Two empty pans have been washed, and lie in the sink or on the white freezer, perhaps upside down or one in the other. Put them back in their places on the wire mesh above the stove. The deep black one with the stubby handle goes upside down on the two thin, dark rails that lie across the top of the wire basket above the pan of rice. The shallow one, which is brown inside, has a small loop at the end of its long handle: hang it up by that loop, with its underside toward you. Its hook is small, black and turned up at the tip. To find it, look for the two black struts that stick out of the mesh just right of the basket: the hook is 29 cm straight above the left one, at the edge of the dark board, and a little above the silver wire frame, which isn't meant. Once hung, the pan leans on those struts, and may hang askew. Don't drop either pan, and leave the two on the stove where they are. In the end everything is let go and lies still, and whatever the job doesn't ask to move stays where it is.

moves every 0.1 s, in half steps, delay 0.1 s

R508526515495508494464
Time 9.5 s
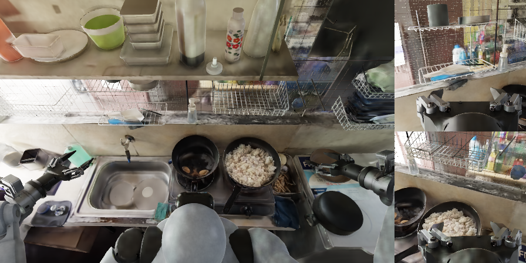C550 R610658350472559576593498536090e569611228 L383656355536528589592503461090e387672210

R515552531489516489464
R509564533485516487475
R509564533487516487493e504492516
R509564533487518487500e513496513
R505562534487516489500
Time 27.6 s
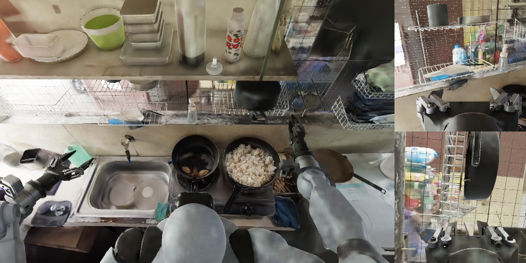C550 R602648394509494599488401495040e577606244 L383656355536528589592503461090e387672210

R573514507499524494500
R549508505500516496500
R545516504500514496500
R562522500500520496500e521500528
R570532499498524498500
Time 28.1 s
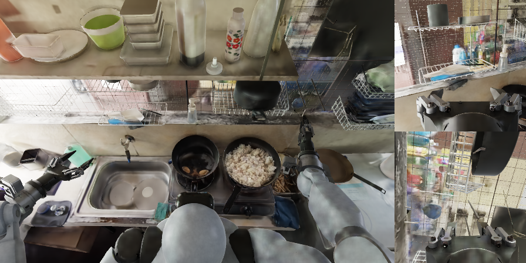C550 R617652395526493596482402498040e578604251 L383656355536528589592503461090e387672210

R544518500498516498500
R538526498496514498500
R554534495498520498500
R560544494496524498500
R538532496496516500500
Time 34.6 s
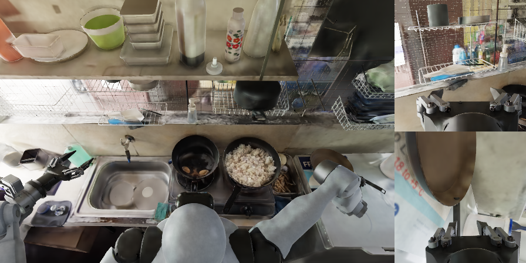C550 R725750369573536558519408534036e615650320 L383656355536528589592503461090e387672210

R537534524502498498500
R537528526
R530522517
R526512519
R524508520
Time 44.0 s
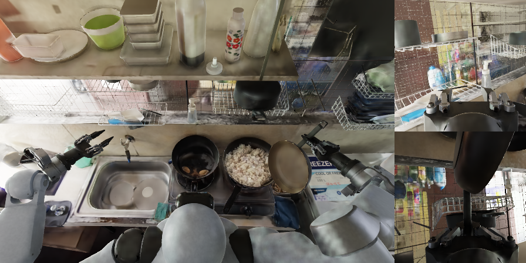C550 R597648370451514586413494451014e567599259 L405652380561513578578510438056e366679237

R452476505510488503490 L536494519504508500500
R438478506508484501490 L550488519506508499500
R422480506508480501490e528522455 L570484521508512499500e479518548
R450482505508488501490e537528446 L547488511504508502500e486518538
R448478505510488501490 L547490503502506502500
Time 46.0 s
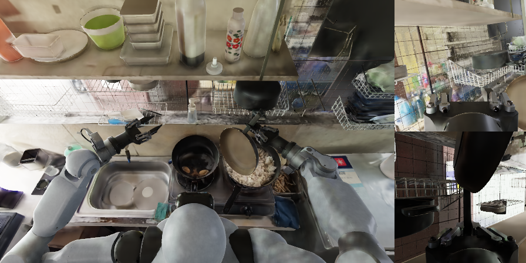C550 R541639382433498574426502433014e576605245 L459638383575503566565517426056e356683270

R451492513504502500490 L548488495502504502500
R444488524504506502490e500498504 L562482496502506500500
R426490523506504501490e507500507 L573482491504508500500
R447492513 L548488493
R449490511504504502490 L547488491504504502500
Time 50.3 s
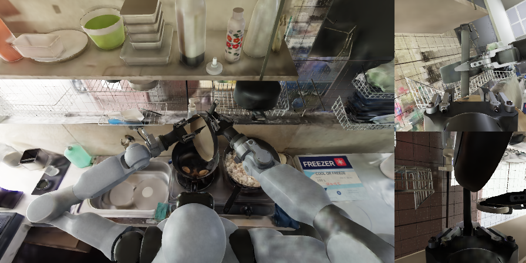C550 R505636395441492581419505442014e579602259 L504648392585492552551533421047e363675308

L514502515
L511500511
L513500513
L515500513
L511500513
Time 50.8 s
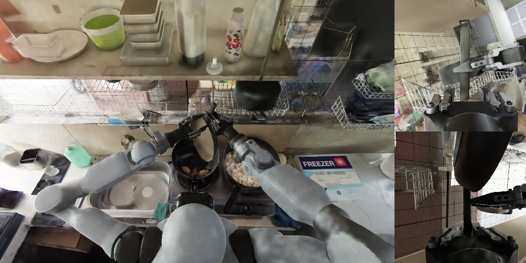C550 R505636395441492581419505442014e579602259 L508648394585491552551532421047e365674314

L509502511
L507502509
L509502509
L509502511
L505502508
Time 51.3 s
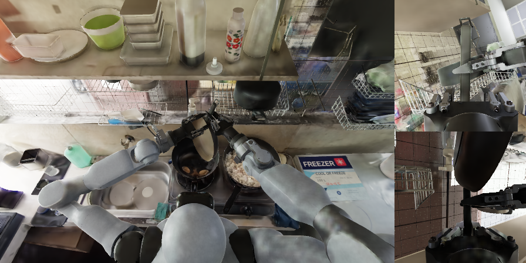C550 R505636395441492581419505442014e579602259 L511648396585491551551533421047e367674317

L499502506502498500460
L498502504502498500460
L500504502500500500465
L502502498500502502482
L502502498500502502481
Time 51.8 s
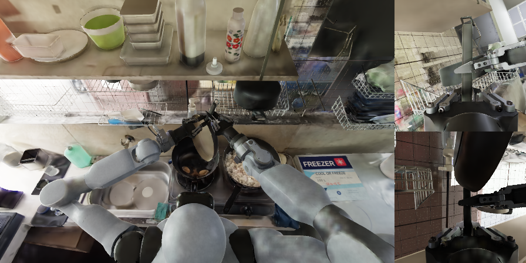C550 R505636395441492581419505442014e579602259 L511647397585491552552533421019e367674318

L500502500500500500481
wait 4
R500500500500502500527
R500500500500502500527
R500510500498500498522 L498494500
R500520500496500498506 L496482500
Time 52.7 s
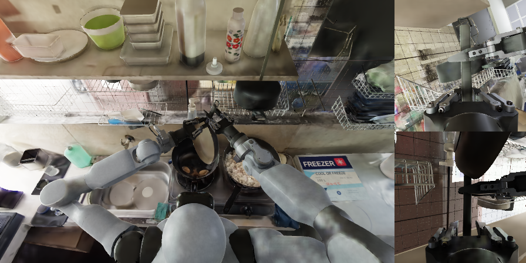C550 R506634395442490581419505442039e579603258 L511650396585493552551533420019e367674318

R498516500 L496482502
R498512500 L498488502
R500506500 L498494502
R518506476
R535508452500496500500
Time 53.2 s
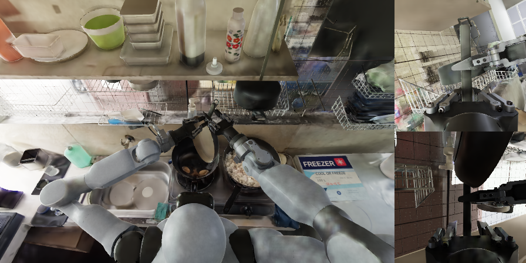C550 R507636393442492581418505442040e582604257 L511648397585491552552533421019e367674318

R535502450e549538445
R533506469505484506500e576542492
R528508479507468509500
R536514494505466512500 L494490479498514500490
R536512496507466511500 L488480459498526500490
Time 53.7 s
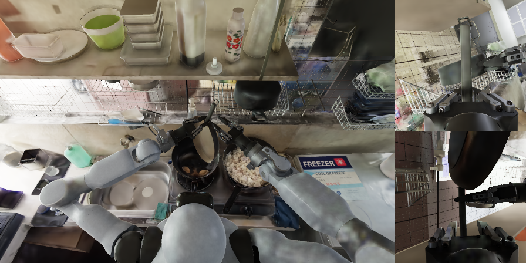C550 R513639383426486566433505426040e598615255 L511648394588492548547533418019e367674317

R524506502468476537500e598578534 L478472458498528498490
R515500509428484560500e585580508 L478474460496528498490
R497486494420480566500 L480476460496528498490
R497488494420482564500 L480474460496528498490
R500490496422482564500 L480474460496528498490
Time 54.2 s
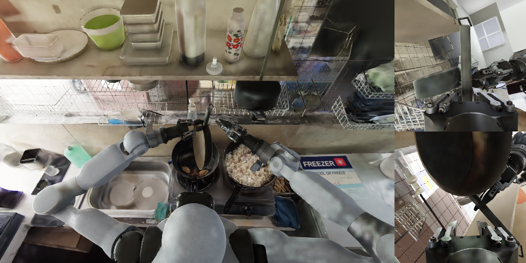C550 R517640385422484561462434435040e615628261 L507642381597493522523531408019e364674313

R498492496420482564500 L480472460496528498490
R500494500418482564500 L480474460496530498490
R500494498420482562500 L482474460496530498490
R502496500418482562500 L482474460494528497490
R500498500418482562500 L482474458494530497490
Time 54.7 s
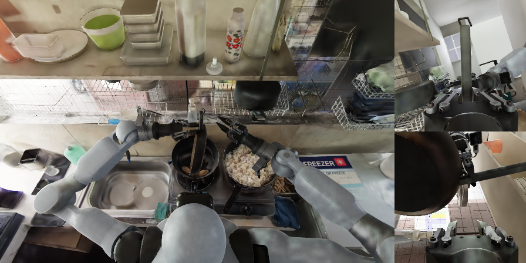C550 R517640385422484560524403505040e619634262 L503635369600492494496528404019e366674315

R502500502418484561500 L482476458494530499490
R502502502418484561500e527538509 L482474460494530499490
R500500500416482565500e542560514 L482474458494530499490
R498492496418480566500 L482474458494530499490
R491486471456480539512 L490484477494516499490
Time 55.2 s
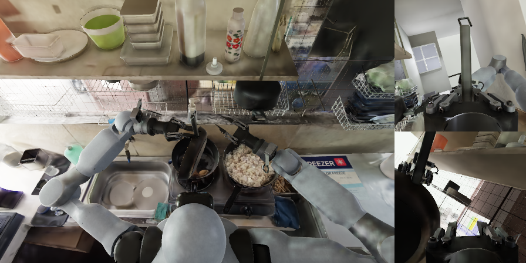C550 R517642385421485560560465571040e623640263 L499630356594491466469526408019e368672319

R486476443494478517512 L496492498
R489478449501482508508 L498500502
R489480453501484508500
R484474441501480510500
R487480449501482510500
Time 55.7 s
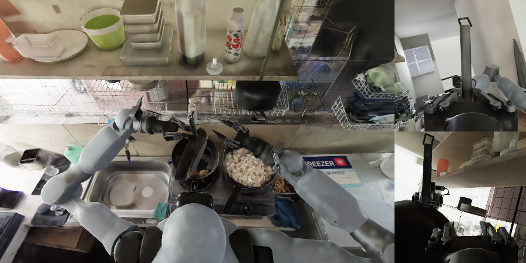C550 R513636370413478544549473583051e628649262 L499629356593490465469526409019e369672321

R489480451501484510500
R487478447501482510500
R487480451501482508500
R493490475500490504500
R496490478500494504500e500504498
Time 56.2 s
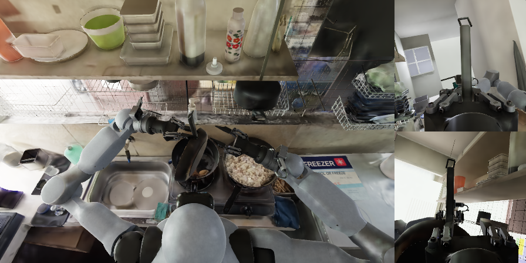C550 R510632361410472533540475588051e630655262 L498629356593490465468525408019e369672321

R493488473500492504500
R493490473500490504500
R494492479500492504500
R494492482500494504500
R496492484
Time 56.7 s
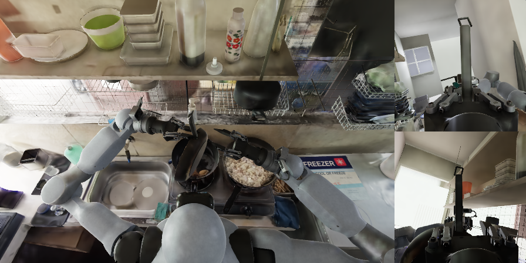C550 R508630355409469527535476591051e630657262 L498629356593490465468524408019e369672321

R497494486500496502500
R497496488500496502500
R497494488500496502500
R497494488500496502500
R499496492
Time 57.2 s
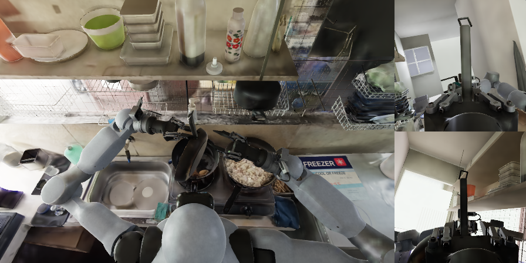C550 R508629352408468524532476591051e631657262 L498629356593490465468524408019e369672321

R500498496
hold
hold
R472476501501502508494
R444454504503504514494
R434456501503500510495
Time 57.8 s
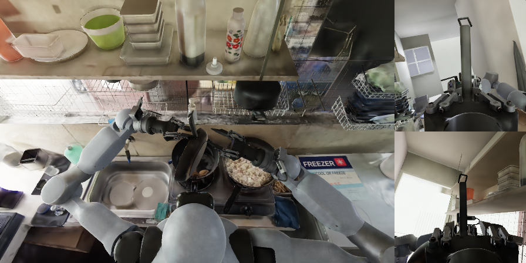C550 R503623353411462525536477590046e629654265 L498629356593490465468524408019e369672321

R434468505500500504500
R452480507
R470492505
R482494506e498498522
R486494505e504506522
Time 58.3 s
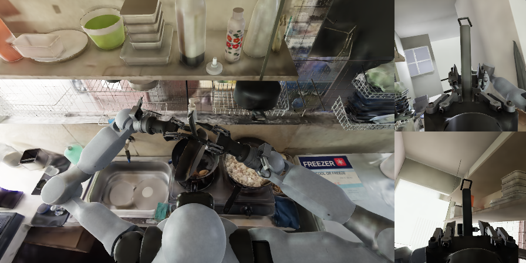C550 R492618354412460525536477590045e624640273 L498629356593490465468524408019e369672321

R490494503
R490494505
R488494505
R490494505e502504518
R494496505e508514517
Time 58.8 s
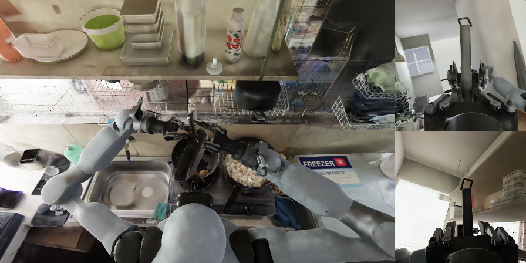C550 R489617355412460525536477590045e624639276 L498629356593490465468524408019e369672321

R500496502500500502460
R500498502500500500460
R500500502500500500468
R500500500500500500482
R500500500500500500482
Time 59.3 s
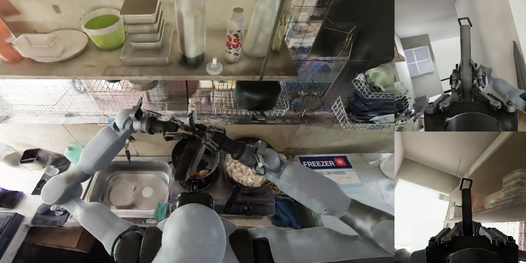C550 R489617355412460525536477590019e624640278 L498629356593490465468524408019e369672321

R500500500500500500482
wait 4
L500498500502500500522
L500498500502500500522
L500502500500500502518
R504492502 L502508500500502502505
R504492502 L502506500
R504492502 L502506502
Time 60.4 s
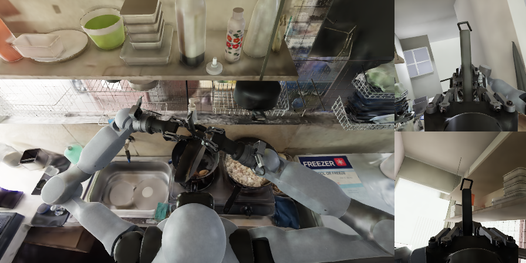C550 R489617355412461525536477591019e624640278 L498628355593490464468525409039e369672320

R502494500 L500504502
R502496500 L471506511
L444510520
L442508526
R528488499498502502490 L449514517
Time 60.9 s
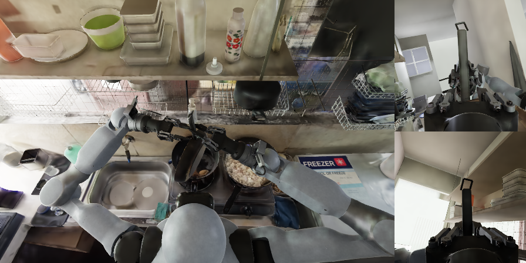C550 R490617355412460525536478591019e626645276 L489630358593490464467525409039e367674318

R556480500496504504490e537578472 L447522511
R571474503497506506490e539594470 L443526512
R548482501498504504490 L461520510
R546482499496504502490 L484508506
R558484500494504503490
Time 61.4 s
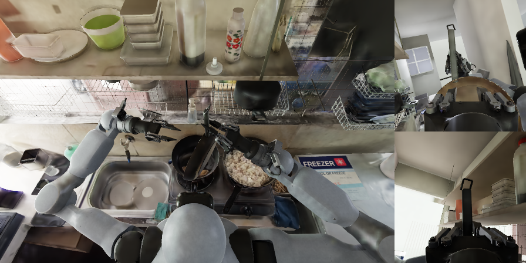C550 R502613355414459530540482590019e632660272 L480634360593490464468525409039e365675314

R570472499497504506490
R546482501
R546482499498502502490
R558482500494504503490
R570470499497504506490
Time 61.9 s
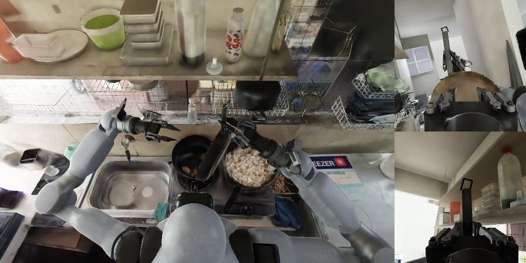C550 R518607356416457534543488589019e635681272 L480634360593490464468525409039e365675313

R548478497
R548482501498504504490
R559480502496506502490
R569472503496508504490
R548480501498508504490e493538515
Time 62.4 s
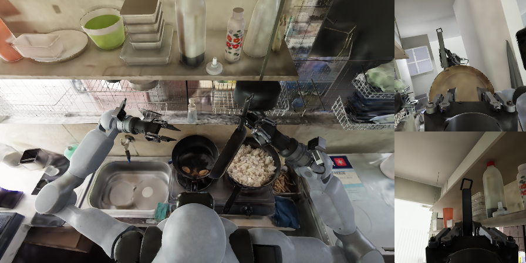C550 R533602356420455539547492588019e634698276 L480634360593490464468525409039e365675313

R549482503500508504490e493534513
R557482504498510502490
R569474507498512504490
R547482503500508504490
R549484507500510504490
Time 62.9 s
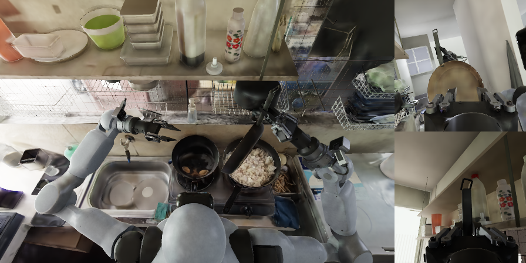C550 R547596357425452545554495584019e632705278 L480634360593490464468525409039e365676314

R557484510500514502490 Le500510502
R570476513500516504490e501500488 Le500512502
R547484509500512502490e502494482
R543488512500514502490
R554486517500518502490
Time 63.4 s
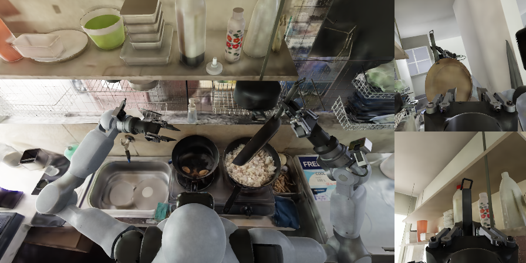C550 R563591360433449555565497576019e632707277 L480634360593490464468525409039e365677314

R566482519502520504490
R546488514502514502490
R544488514500516502490e502492484
R556484519502522502490e504488481
R564478522504526502490
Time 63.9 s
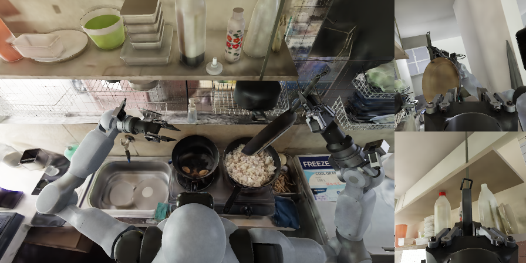C550 R577587364444446563575498566019e632707276 L480634360593490464468525409039e365677314

R540488516502516502490
R537486512502516500490
R550484519504522500490
R565480524504526502490
R536488515502516502490
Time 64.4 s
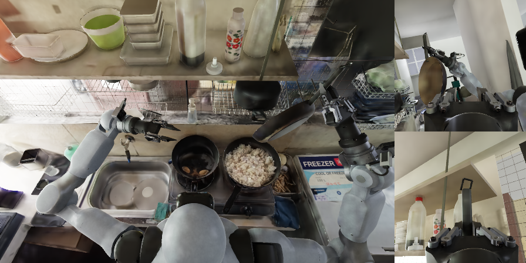C550 R593583369459442571587499549019e632706274 L480634360593490464468525409039e365677314

R534488515502516500490
R545486524502524498490e507478485
R559484528500528498490e507474485
R554490533495528494490
R552492539493530493490
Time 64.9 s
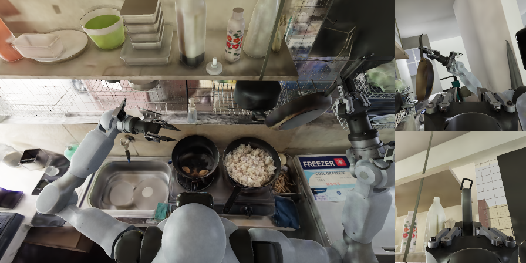C550 R606580375474442577595498531019e633702273 L480634360593490464468525409039e365677314

R539496532493524493490
R534502537489524491490
R537506551482528486490
R519502532489518489490
R518506534489518489490
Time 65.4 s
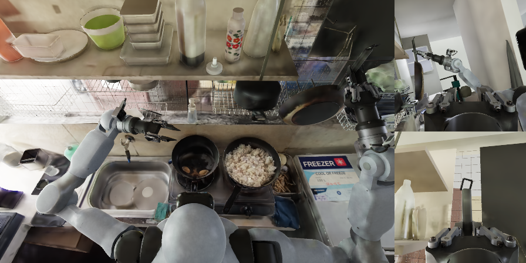C550 R618580384488451586599494511019e634693272 L480634360593490464468525409039e365677314

R525512554482524486490
R518508542487518489490
R511506545491508493490
R510508561489506493490
R512508563491506493490
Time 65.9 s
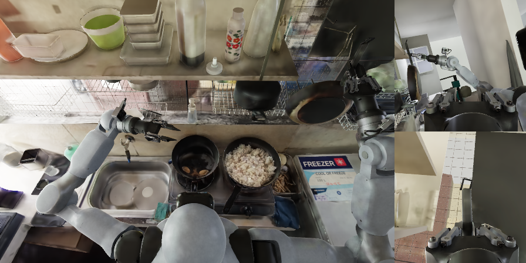C550 R624583396496461592599487499019e635683272 L480634360593490464468525409039e365677314

R506508564491502495490 Le500510502
R505510572490500497490 Le500512502
R502506558492498499490
R502506558484500498490
R500508562474500497490
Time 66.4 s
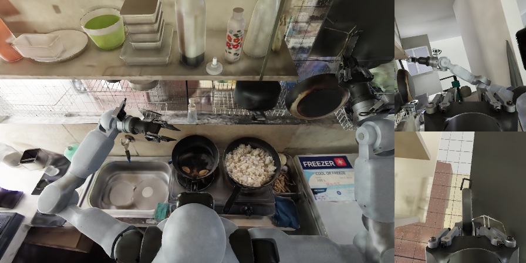C550 R627585412495470595599487501019e634669274 L480634360593490464468525409039e365678314

R496502543481500496490
R503502534484502498490
R502510540480500496490
R496502537481498496490e477428506
R500502522490500497490e482452498
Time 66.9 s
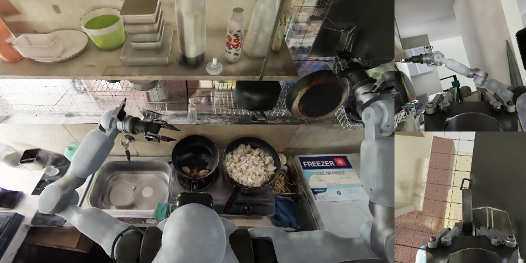C550 R627587422493487599599486505019e630654277 L480634360593490464468525409039e365678314

R502500516494502497490
R498500516492500497490
R494500519490500497490
R496502517492500497490e482460500
R496504517494500497490e482460498
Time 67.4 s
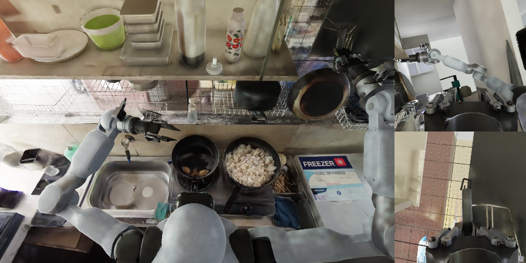C550 R628588426494494600599486505019e627646278 L480634360593490464468525409039e365678314

R497500512494502497490
R497498512494502497490
R493500513494500499490
R493504511
R493502507e490482497
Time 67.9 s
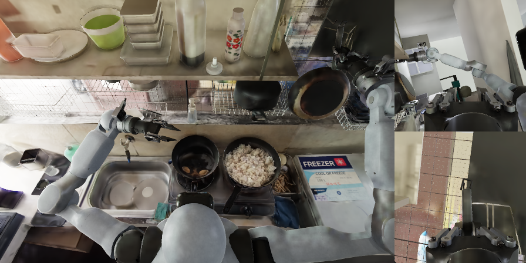C550 R629588428494497600599486505019e624640279 L480634360593490464468525409039e365678314

R492500503e491484495
R492498501
R492496501
R492496501
R492496501
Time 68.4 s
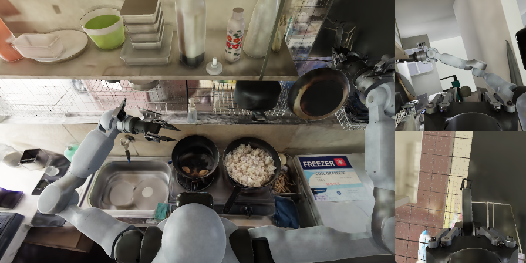C550 R629588429494498600599486505019e623638278 L480634360593490464468525409039e365678314

R496498500
hold
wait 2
R499500508496500498490
R499500514494500499490
R503502512
